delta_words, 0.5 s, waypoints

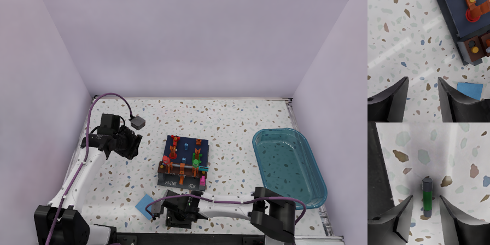R -13 977 194, -33 94 1, 1 -1 100, 38. L -217 818 426, 32 82 48, 84 0 -55, 44. Camera 996, -1 83 56, 100 1 0

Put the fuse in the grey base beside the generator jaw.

R left 1 down 1 close 38 L right 0 tipaway 0 open 1
